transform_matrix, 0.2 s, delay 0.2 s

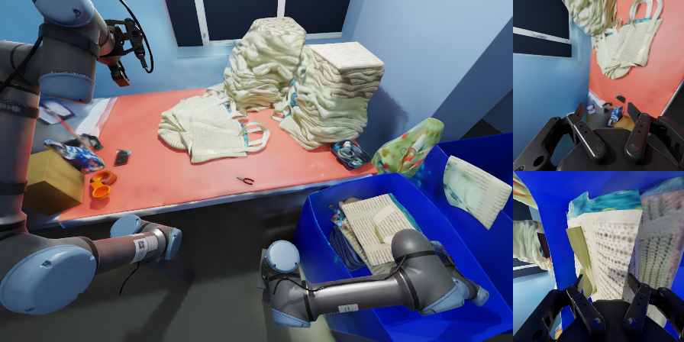R 254 -973 -129, 73 48 -49, -41 -26 -87, 87. L 336 274 694, 64 42 -64, -54 -35 -76, 87. Camera -233 -245 980, 62 10 -78, 16 -99 0
right matrix: 0.552 -0.411 0.726 0.254 -0.834 -0.264 0.485 -0.973 -0.008 -0.873 -0.488 -0.129; gripper: 0.087
left matrix: 0.543 -0.541 0.642 0.336 -0.840 -0.350 0.415 0.274 0.000 -0.765 -0.645 0.694; gripper: 0.087

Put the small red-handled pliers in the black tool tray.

right matrix: 0.552 -0.496 0.670 0.228 -0.834 -0.324 0.447 -0.992 -0.004 -0.805 -0.593 -0.116
left matrix: 0.542 -0.541 0.643 0.336 -0.841 -0.350 0.414 0.274 0.001 -0.765 -0.644 0.694; gripper: 0.088
